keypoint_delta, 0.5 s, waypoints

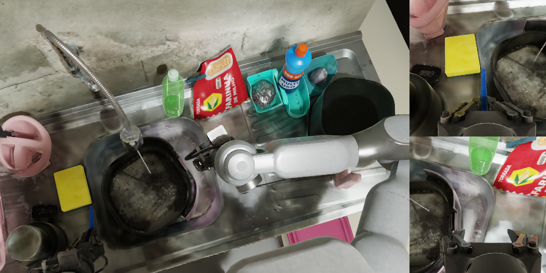R 16 1148 302, -18 93 31, 84 -2 54, 82. L -306 1180 91, -10 82 56, 98 0 17, 11. Camera 1238, 0 96 29, 100 0 0

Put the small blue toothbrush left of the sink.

R420535483523508472498512466 L473542486507500505465500486
